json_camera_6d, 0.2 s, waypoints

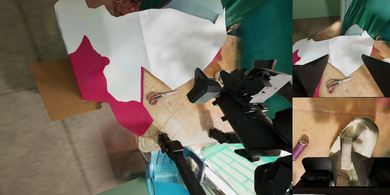R 521 -100 619, -16 -16 97, 72 -69 0, 22. L 189 -71 267, -12 -83 54, 97 1 23, 86. Camera 515, 25 7 -97
{"right": {"position": [0.521, -0.100, 0.619], "rotation": [-0.676, -0.702, -0.225, 0.720, -0.694, 0.002], "gripper": 0.022}, "left": {"position": [0.189, -0.071, 0.267], "rotation": [0.198, -0.553, -0.809, 0.972, 0.006, 0.234], "gripper": 0.086}}

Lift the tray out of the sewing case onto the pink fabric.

{"right": {"position": [0.521, -0.100, 0.623], "rotation": [-0.675, -0.702, -0.227, 0.721, -0.693, 0.003], "gripper": 0.000}, "left": {"position": [0.189, -0.071, 0.267], "rotation": [0.198, -0.553, -0.809, 0.972, 0.006, 0.234], "gripper": 0.086}}
